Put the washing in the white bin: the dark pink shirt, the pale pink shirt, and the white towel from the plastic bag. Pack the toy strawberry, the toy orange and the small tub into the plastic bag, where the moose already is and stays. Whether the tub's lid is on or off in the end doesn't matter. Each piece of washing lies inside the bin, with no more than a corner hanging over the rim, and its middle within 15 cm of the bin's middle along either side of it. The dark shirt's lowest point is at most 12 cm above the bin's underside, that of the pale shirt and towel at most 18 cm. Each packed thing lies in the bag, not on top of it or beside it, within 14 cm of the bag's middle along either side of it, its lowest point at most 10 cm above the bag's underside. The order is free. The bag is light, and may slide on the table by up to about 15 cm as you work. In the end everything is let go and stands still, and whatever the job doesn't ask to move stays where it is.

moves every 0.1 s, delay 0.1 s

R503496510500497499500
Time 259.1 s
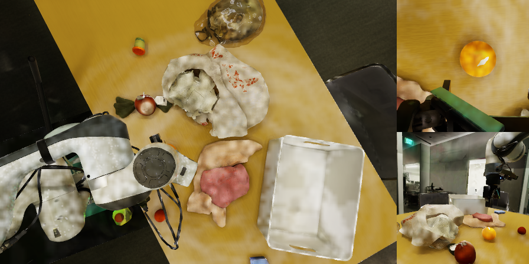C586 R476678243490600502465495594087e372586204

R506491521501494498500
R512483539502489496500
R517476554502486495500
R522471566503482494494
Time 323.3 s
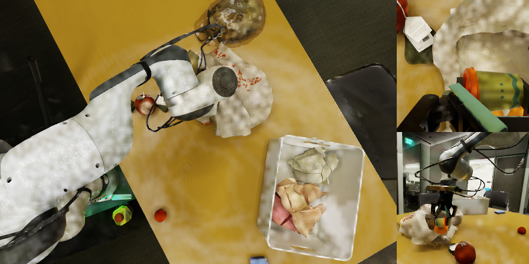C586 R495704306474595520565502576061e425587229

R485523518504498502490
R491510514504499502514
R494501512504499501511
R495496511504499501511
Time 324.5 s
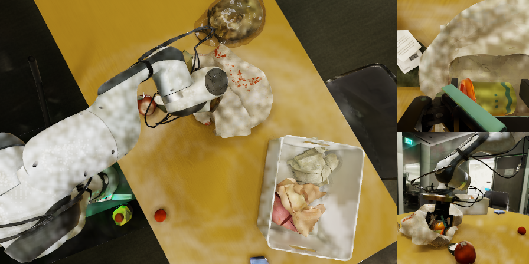C586 R491712311472593523564500577072e429589232

R500498499
hold
hold
hold
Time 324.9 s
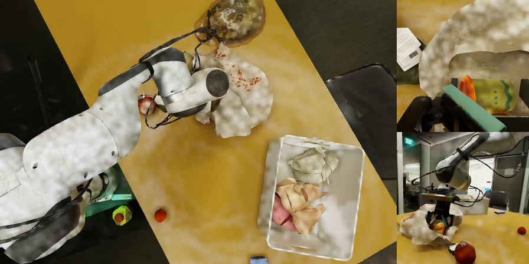C586 R491712311472593523564499577072e428589231

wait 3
R503487496
R507474492
R513451484499499500500
R519434476
R513440452499495499500
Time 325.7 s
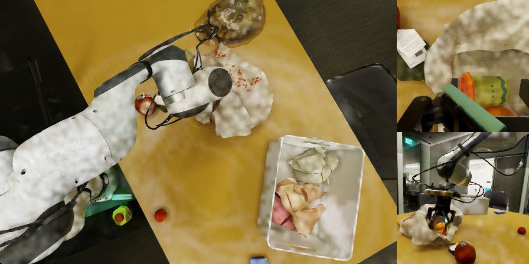C586 R492704309472593524564500577072e426588230

R505454430498491498500
R495474412498487497500
R488489403497485497500
R483496400497484497500
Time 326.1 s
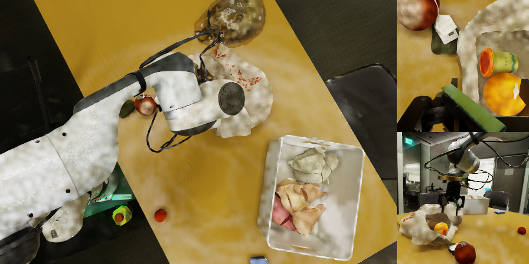C586 R495689292471593522558498582072e416584224

R481497400497484496500
R480495400497484496500
R480494401497484496500
R480493401497484496500
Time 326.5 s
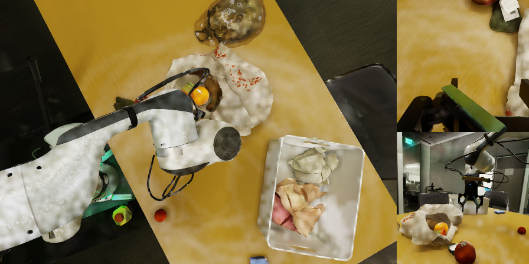C586 R490688264470594517545498589072e404582218

R480492402497484496500
R481492402498484496500
R481493403498484496500
R481493403498484496500
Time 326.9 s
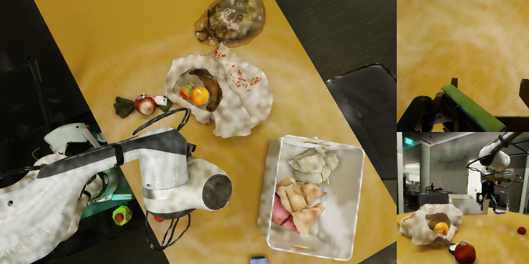C586 R485686236470595512531498595072e393581214

R481493404498483496500
R482493404497483497500
R482493405497483497500
R483500412497485497500
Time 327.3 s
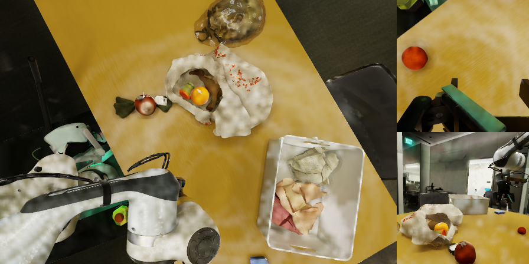C586 R479684208472596507517498599072e385582212

R483507420498486498500
R485516444498490498500
R490522464498492498500
R497519481497495498500
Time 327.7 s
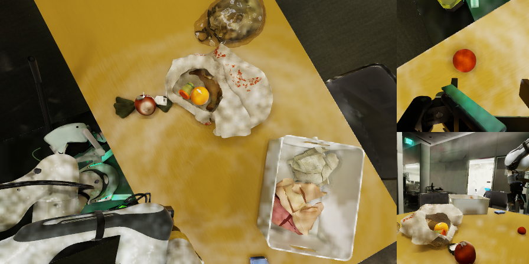C586 R472686187472596504506497600072e381583210

R501513489497496498500
R504506490497497498500
R505503490497497498500
R506502490496497498500
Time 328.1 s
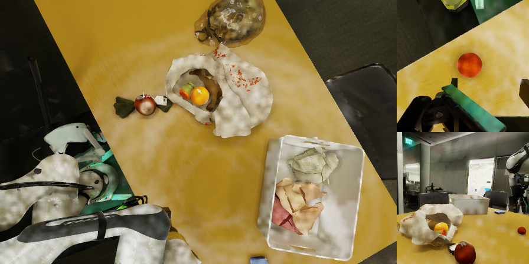C586 R471688187472596504505497600072e381583210

R506502490496497498500
R505502492497498498500
R503502495
R501501498
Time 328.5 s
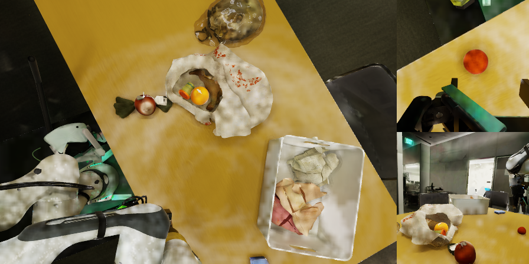C586 R472688184473596501503500600072e381583210

hold
hold
hold
hold
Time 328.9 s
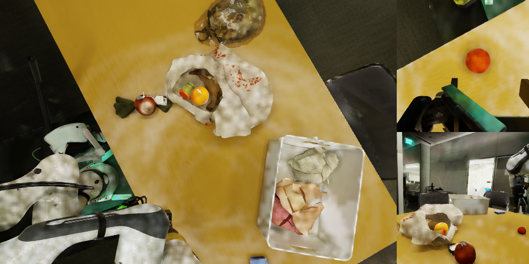C586 R473689184474596500502500600072e381583210

hold
hold
R497513500
R493527500
R487548499
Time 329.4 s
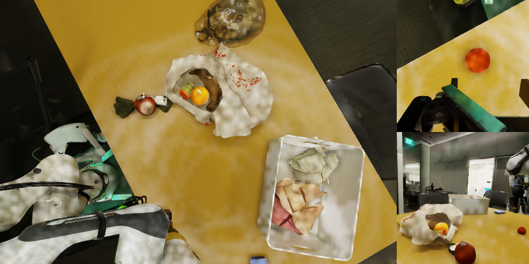C586 R473690184474597500502500600072e381583210

R482564499
R481566499
R482563499
R486549498
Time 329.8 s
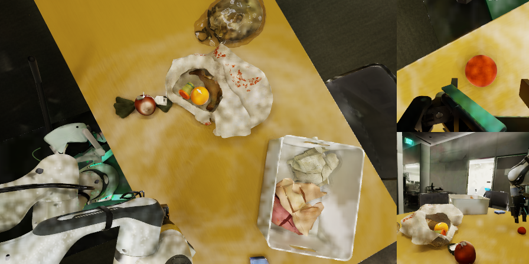C586 R467708185475597501501499600072e384583209

R490538497
R494522495
R497512494
R499505494499503501460
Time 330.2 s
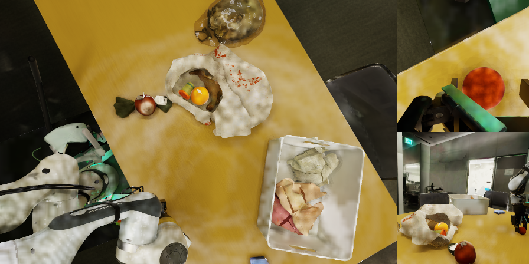C586 R465717185474597501500499600072e389582208

R500502494499503501460
R500501494499503501460
R500501494499502501460
R500501495499502501460
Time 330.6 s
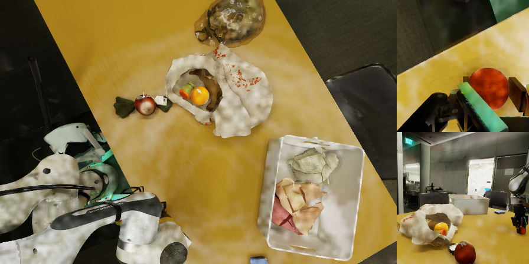C586 R465718185474597501500499600045e389582208

R500501496499502501460
R501501497499501501460
R501500498499501500460
R502500499
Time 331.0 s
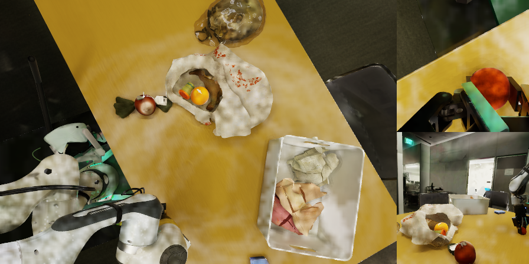C586 R465718184474597501502499600041e390582208

hold
hold
hold
hold
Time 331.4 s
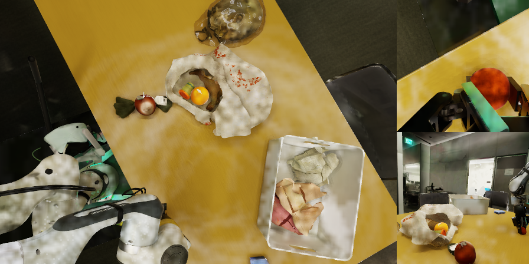C586 R465718184474597501503500600041e390582208

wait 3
R499486501
R499472501
R502455515502496499490
R504442529503493497490
